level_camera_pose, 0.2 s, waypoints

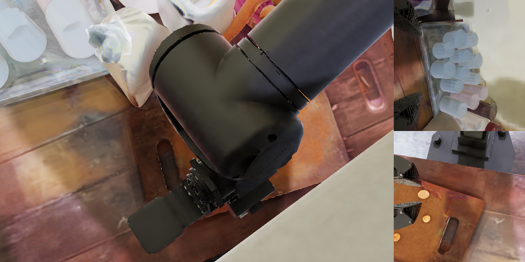R 45 782 74, 1 100 -2, -57 2 82, 26. L -338 651 97, -6 59 81, 100 -2 9, 92. Camera 835, 0 98 20, 100 0 0
R511695269501600498443502582026 L415663274494559581600498509092

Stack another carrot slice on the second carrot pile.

R511694277500600499448501585026
